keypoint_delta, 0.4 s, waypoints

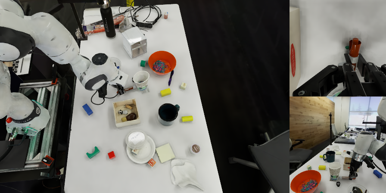R -138 983 543, 19 98 7, -35 0 94, 17. Camera 999, 0 89 45, 100 1 0

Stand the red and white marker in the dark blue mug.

R474446466496500516508500484
